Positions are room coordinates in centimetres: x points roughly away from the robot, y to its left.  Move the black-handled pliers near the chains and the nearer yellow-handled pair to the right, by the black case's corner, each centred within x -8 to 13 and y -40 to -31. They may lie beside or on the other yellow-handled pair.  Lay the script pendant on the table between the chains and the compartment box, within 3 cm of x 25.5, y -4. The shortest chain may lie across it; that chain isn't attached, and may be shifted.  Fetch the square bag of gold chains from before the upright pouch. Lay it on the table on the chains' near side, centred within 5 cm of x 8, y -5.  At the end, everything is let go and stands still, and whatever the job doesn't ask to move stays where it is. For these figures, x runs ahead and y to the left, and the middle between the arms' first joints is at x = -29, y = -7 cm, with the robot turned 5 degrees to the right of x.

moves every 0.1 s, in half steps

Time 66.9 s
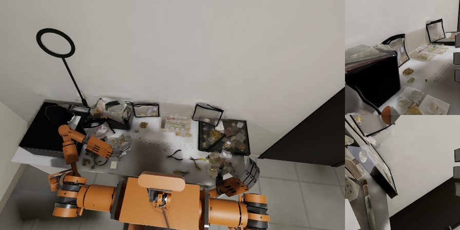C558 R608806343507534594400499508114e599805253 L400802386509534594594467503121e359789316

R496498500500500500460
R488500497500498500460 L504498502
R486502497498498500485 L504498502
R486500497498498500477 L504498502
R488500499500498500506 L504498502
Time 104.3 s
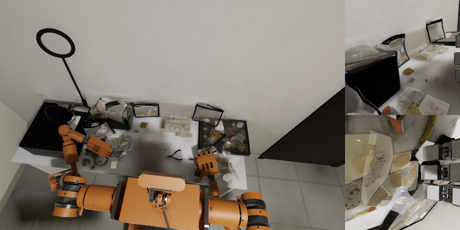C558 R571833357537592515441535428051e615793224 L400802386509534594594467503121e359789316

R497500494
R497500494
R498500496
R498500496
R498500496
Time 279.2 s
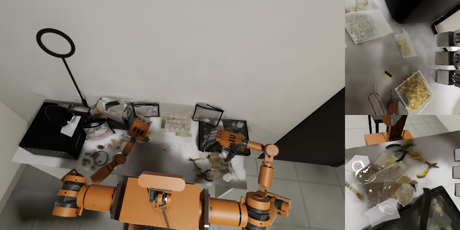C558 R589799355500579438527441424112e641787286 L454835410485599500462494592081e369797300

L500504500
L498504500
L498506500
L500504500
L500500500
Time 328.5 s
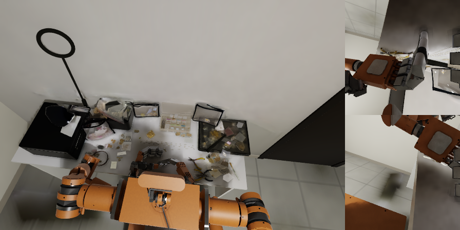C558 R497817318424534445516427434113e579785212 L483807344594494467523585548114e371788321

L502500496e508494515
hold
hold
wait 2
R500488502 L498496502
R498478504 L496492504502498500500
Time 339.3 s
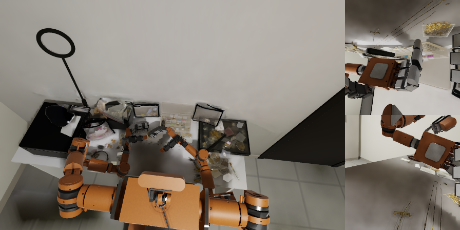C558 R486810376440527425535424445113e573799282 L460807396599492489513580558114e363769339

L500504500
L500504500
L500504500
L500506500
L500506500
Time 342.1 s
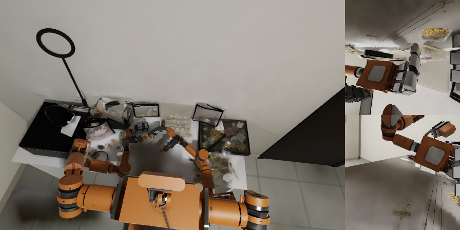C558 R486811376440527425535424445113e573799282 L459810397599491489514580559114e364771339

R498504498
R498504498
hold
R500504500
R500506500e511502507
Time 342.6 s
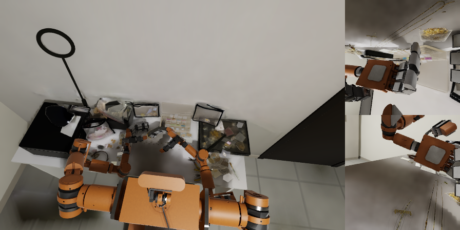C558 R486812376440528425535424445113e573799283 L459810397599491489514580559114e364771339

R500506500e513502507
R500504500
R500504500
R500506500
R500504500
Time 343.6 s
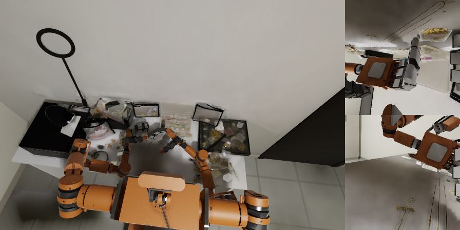C558 R485814375440527425535424445113e574799283 L459810397599491489514580559114e364771339

R498504500e515502507
R502504502
R500506500
R500506500
hold
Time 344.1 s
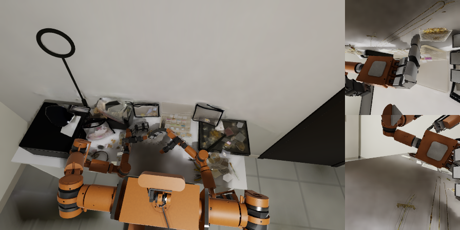C558 R486815375440527425535424445113e576800283 L459810397599491489514580559114e364771339

R500504500
R500506500
R500504500
R500500500
hold
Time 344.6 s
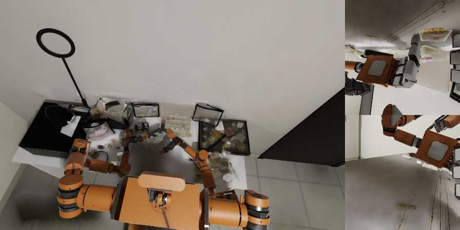C558 R485816375440527425535424445113e576800284 L459810397599491489514580559114e364771339

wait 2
R498502502 L500500498
R496502504
R494500505
R496502504
R496500504 L500500498
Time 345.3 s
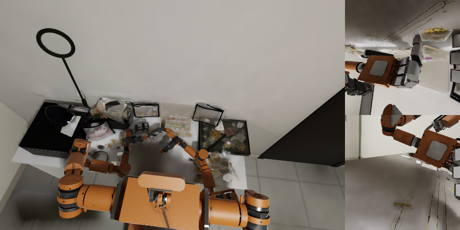C558 R485816376440527425535424445112e576799285 L459810397599491489514580559114e364771339

R496500502
R496502502e515502507 L502498498
R496502504e517502508
R498502504
R498500504 L500500498
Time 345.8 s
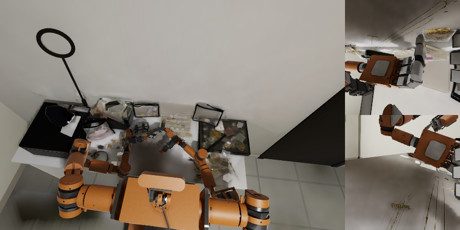C558 R484816377440527425535424445112e577799287 L459810396599491489514580558114e364771339

R496500504
R496500504
R496500504 L502500498
R496502502
Re511502505
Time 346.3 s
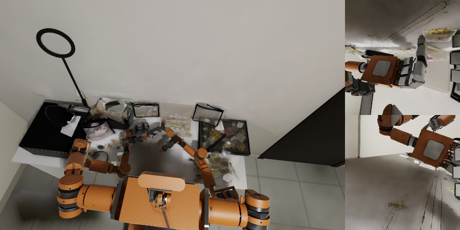C558 R483816378440527425535424445112e577799288 L459810396599491489514580558114e364771338

Re510502503
hold
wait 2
R500498502
R500496502 L500500498
L500500498
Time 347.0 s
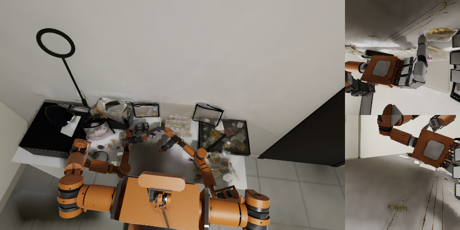C558 R483816378440527424535424445112e578799288 L459810396599491489513580559114e364771338

hold
hold
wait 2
R504496496498502502500
R505494489496506502500
R503494494
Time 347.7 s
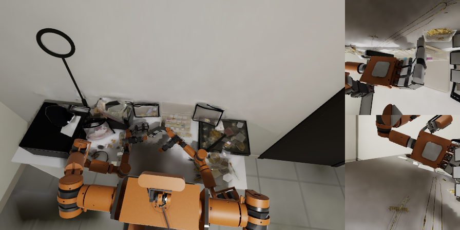C558 R484815378438525426535424445112e578800285 L459810396599491489513580559114e364771338

R495498494494512505500
R486490497489522509500
R485494495489520509500
R490498497494514505500
R492496499494512505500
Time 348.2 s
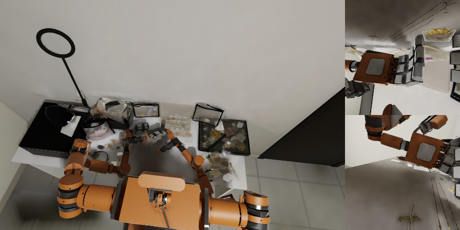C558 R481814377427517434530422446113e574801276 L459810396599491489513580558114e364771338

R492496501494510505500
R492498501496508504500e497500486
R496498500498506504500e501502490
R498500500
R498502500
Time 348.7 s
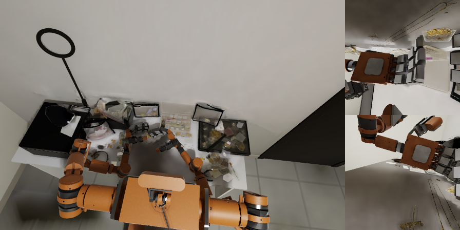C558 R480814377423514438530422445113e572801273 L459810396599491489513580558114e364771338

R500504500
R500504500
hold
R498500500e517504506
R496500502e519504508
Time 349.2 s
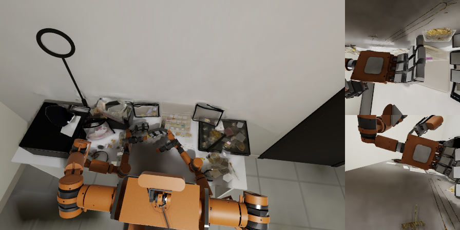C558 R480814377423513438530422446113e573801273 L459810396599491489513580558114e364771338

R496500504
hold
R496500500
R496500502
R496500502
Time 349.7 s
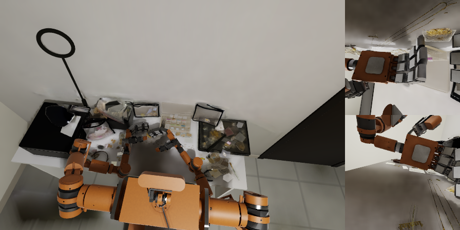C558 R480814378422513438530422446112e574801274 L459810396599491489513580558114e364771338

Re517504508
Re519504508
hold
hold
hold
hold
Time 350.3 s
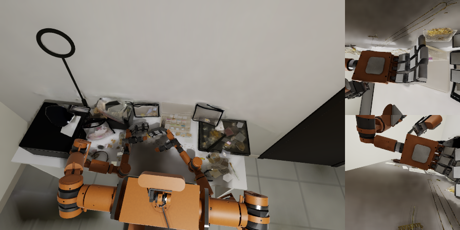C558 R479814378423513438530422446112e575801275 L459810396599491489513580558114e364771338

R498502502
R498502504
R496500504
hold
Re513504505
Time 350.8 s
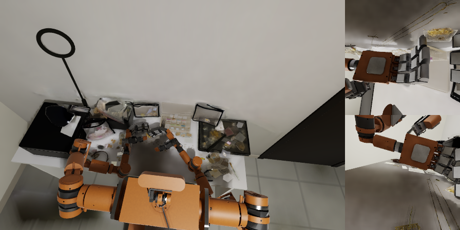C558 R478814379423513438530422446112e575801276 L459810396599491489513580559114e364771338

Re515504505
hold
hold
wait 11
R500496500 L500496500
R500494500 L500494500
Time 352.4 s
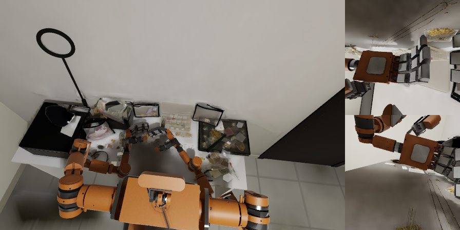C558 R478814379422512438531421446112e577802277 L459810395599492489513580558114e364771338

R500494498 L500490500
R502490498 L500488500
R502490496e503502494 L502488496
R501490492 L501488492
R502492482 L502490484
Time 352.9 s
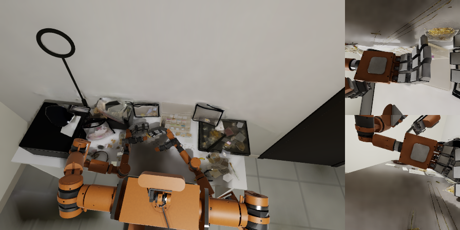C558 R479812377423513438530421446112e577802275 L460807394599491489513580558114e364771339

R503494474e465496455 L504492478
R502498482e458492462 L502496484
R500500482 L502498482
R501500474 L504498476
R503500472e478494462 L505500471
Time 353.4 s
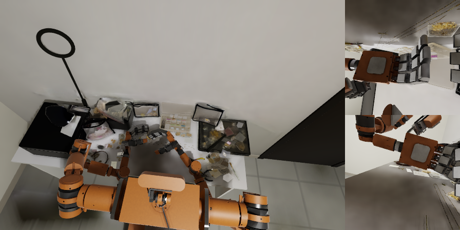C558 R480811372423514438530422445112e572801267 L460806388599491489513580558114e364772338

R502502480e471490469 L504500480
R502498480 L504500480
R503498474 L504500476
R503500472 L503500472
R503500472 L503500472
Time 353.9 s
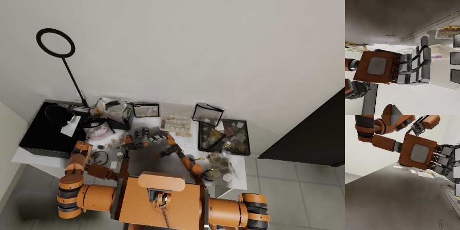C558 R481810366422513438530422445112e569800259 L461806382599491489513580558114e365774336

R502500484e486492477 L503500486
R502502482e484492478 L503500486
R502498476 L504500476
R503500472 L505500471
R503500472 L505500473
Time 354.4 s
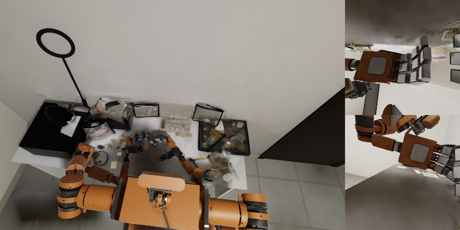C558 R482811360422513438530422446112e568799253 L462806376599491489513580558114e366777334

R502500480 L502500482
R502500480 L502500480
R504500476 L504500476
R505502473 L505500473
R504502476 L504500476
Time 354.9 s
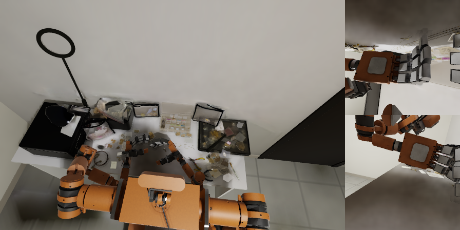C558 R483811354422513438530422446112e569799247 L463807370599491489513580558114e368779332

R502500482 L502500482
R502498484 L503500486
R502500482 L502500484
R502502482 L504500481
R502500484 L502500484
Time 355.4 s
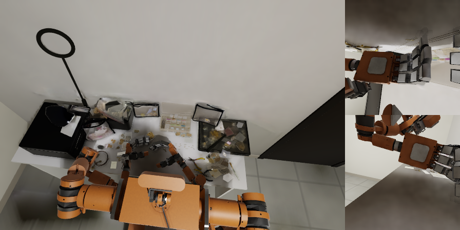C558 R483811349422513438530421446112e570798243 L464807365599491489513580558114e369781330

R501500486 L503498486
R501500488 L503498488
R501500492 L501500494
R501500492 L499500494
R501500492 L501500492e511500507
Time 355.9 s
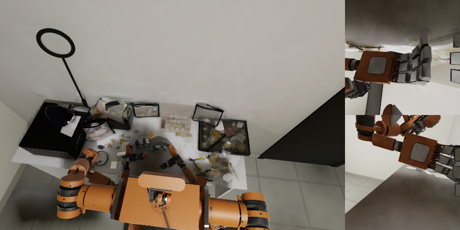C558 R483811347423513438530421446112e570798240 L465807363599492489513580558114e370782330

R501500492 L501500492e513500507
R501500492 L501500492
R501500492 L501500494
R499500492 L501500494
R499500494 L501500494
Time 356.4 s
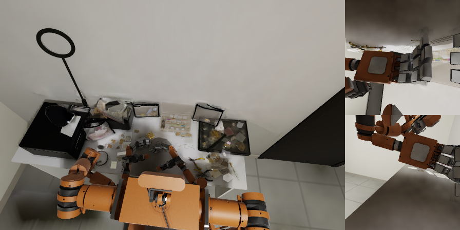C558 R484811345423513438530421446112e571797239 L465806361599491489514580558114e372783330

R501500494 L499500494
R502498496 L500500496
R500498496 L500500496
R500500496 L502500496
R499500494 L502500496
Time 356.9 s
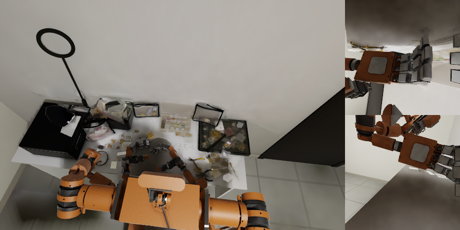C558 R484811343423513438530422446112e571797238 L465806360599491489514580558114e372783330

R501500494 L502500496
R502500496 L500500496
R500496498 L500496498e509496509
R500492498e504500498 L500492500e509494513
R500494500 L500494500
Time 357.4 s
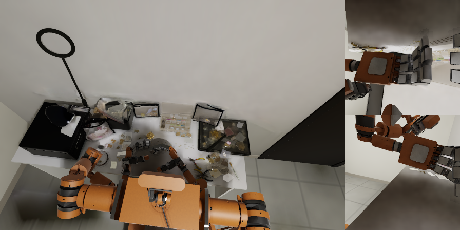C558 R484810343422513438530422446112e572797237 L465806359599492489513580558114e373783331

hold
hold
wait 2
R499502510 L497500512
R496504520 L494500525
R496500524 L496500524
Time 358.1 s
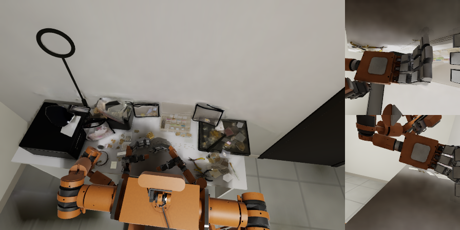C558 R483810344423513438530422446112e572798239 L465806361599492488514580558114e372782332

R496500524 L497500526
R496500524 L495500527
R498500524 L495500529
R499498526 L495500529
R497498526e482498520 L495500529
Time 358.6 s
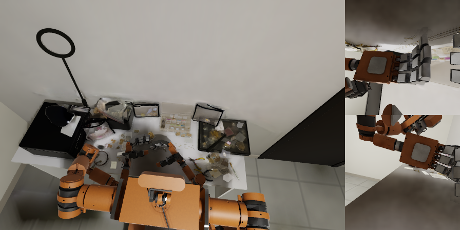C558 R483810351423513438530422446112e570799245 L464806368599492488514580558114e370778335

R496500522e481498516 L494500523
R496500520 L496500522
R496500522 L495500527
R496498524 L495500529
R497498526 L495500529
